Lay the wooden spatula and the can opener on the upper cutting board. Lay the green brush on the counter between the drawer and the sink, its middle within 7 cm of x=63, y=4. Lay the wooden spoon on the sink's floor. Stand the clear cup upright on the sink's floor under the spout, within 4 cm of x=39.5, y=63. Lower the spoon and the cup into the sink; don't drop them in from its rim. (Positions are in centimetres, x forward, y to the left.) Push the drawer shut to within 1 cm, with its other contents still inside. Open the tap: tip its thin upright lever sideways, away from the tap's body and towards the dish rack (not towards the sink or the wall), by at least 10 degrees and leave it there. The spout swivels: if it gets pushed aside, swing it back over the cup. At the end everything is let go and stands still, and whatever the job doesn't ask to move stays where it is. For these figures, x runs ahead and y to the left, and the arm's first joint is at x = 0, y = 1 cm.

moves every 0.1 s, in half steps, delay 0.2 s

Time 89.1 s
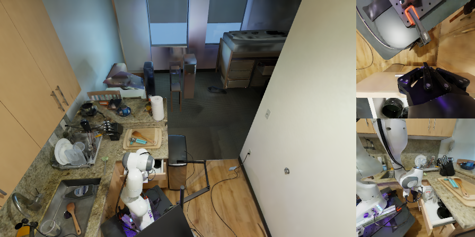C542 R417911455500600491400500494000e439748410

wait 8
R500498516502498500500
R497500532504498500500
R497500549506498499500
R496502561508498499500
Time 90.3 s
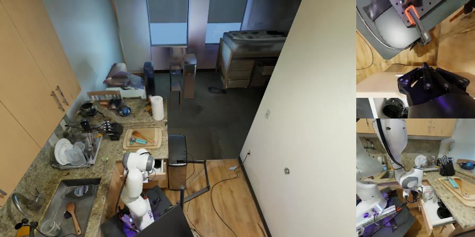C542 R417911456500600492400500495000e439748410

R494506581516500500500
R487512598522502502500
R483514620528502503500
R483516638533502505500
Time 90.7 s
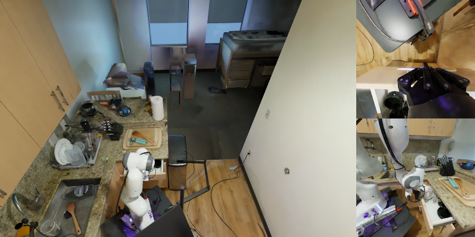C542 R418910462501600497400501493000e438748411

R482516650535502505500
R482518652535504505500
R482520648532504503500
R485524614522502502500
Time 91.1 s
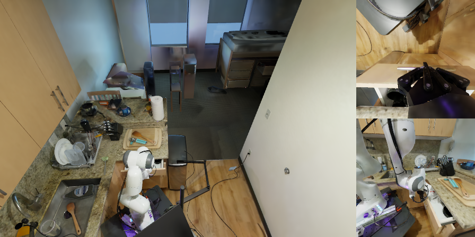C542 R417910477500599514400501493000e437751418

R485528598518502500500e457554574
R492530581514502501500e484552564
R493532591518502500500
R494534609524502502500
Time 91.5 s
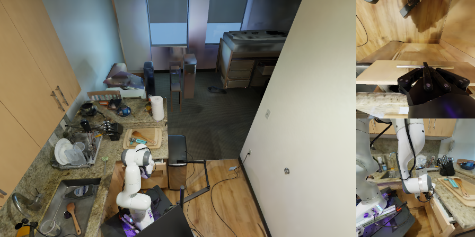C542 R415909492499596527400501493000e432755425

R494534609522504502500
R494534603520506504500
R494534585513506505500
R496534569508506503500
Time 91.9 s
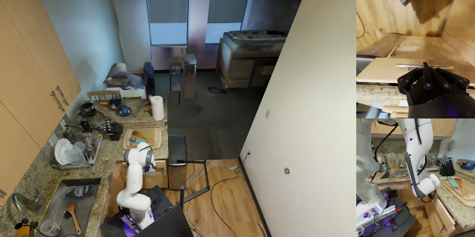C542 R414909502498593537400501492000e435759429

R497534557506504501500
R497534549
R498534538
R499534528
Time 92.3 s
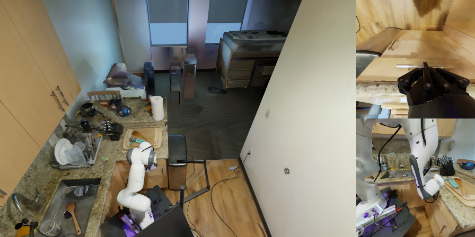C542 R414909510497591541400500492000e438762431

R498534522
R500534518
R500534516
R499534514
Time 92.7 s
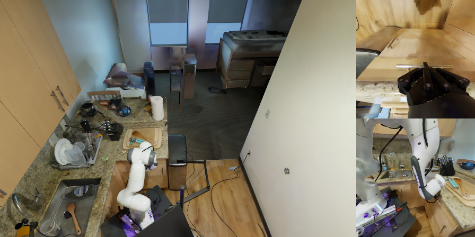C542 R414909512497591542400500493000e439763433

R499532514
R497528510
R495516507
R494500503
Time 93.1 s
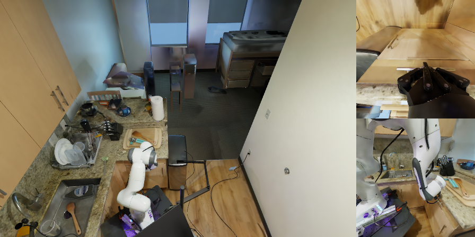C542 R414912513498591542400500494000e439765434

R496488498
R499482494
R501484492
R501484492
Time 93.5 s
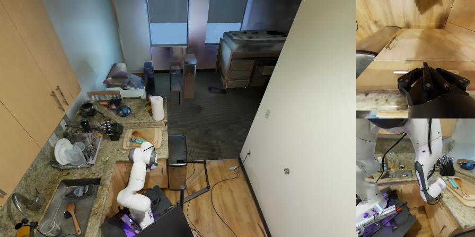C542 R413916515498591542400500494000e439768437

R503484492
R501484492
R501486494
R502490496
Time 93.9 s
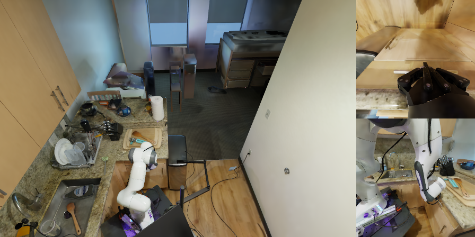C542 R413915514498591542400500494000e439768436

R502496498
hold
hold
hold
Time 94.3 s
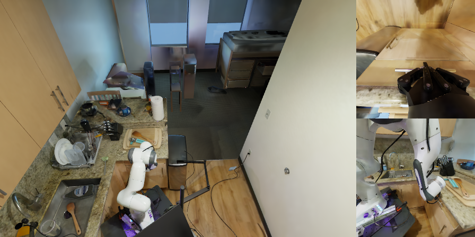C542 R413913514498591542400500494000e439766435

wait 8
R499496470
R502490440
R504468415496500500514
R509444403492500499508
R512432418492500497521
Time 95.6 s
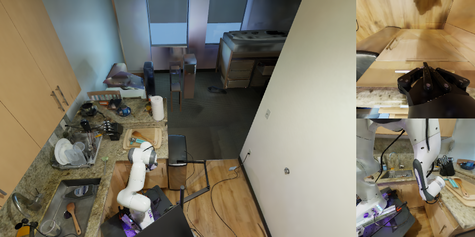C542 R413913509496591541400499494004e438764433

R510426435491500495513
R507424447491498493530
R500434456493498493521
R500446460493496493513e467444425
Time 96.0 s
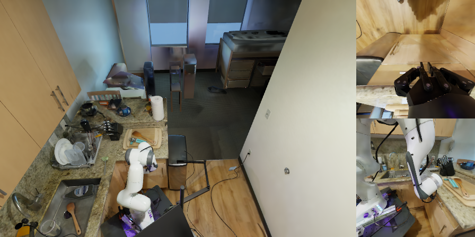C542 R414906502496593537400497495025e436758427

R500452458493496495521e500448420
R511464451489496493516
R525462443487496491513
R527472441487494489500
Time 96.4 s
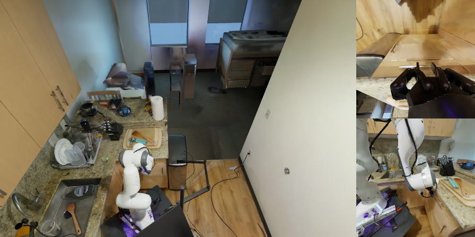C542 R411897502495593536400497496049e429752420

R524462437485494489516
R522456436483494490516
R520454438481494490523
R522454436481492488514
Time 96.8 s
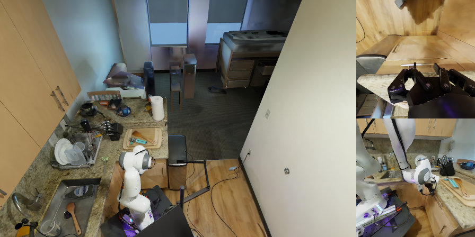C542 R412891499495594533400496497070e432746409

R522466438483492488515
R523478442485492487509
R519492450489492487500
R518502458491494489500
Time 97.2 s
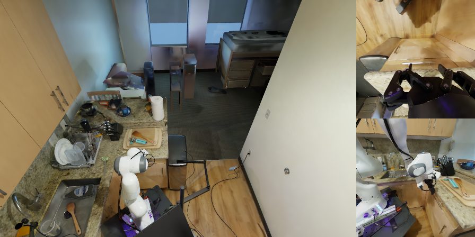C542 R413884497495596529400495497087e428742401

R515508464491494491500
R513512469491494493500
R511512473491496495500
R509510473491496495500
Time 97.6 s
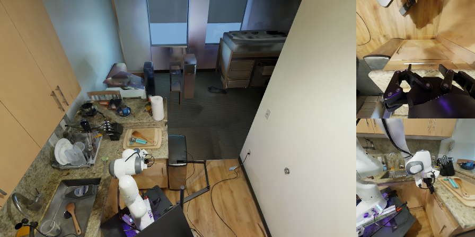C542 R413882494497596528400498496089e423741396

R508508479492496497500
R507504485496498496500
R503500494
hold
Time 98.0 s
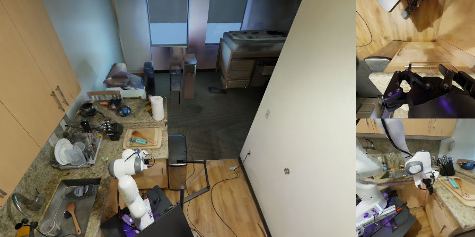C542 R415883492498597525400500495089e422741396

hold
hold
hold
hold
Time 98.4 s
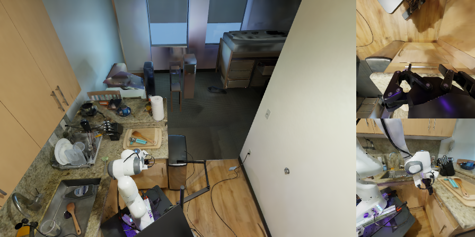C542 R415883491499597524400501494089e421741395

hold
hold
hold
hold
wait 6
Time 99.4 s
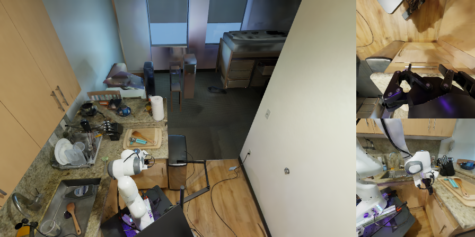C542 R415883491499597524400501495089e421741395

done
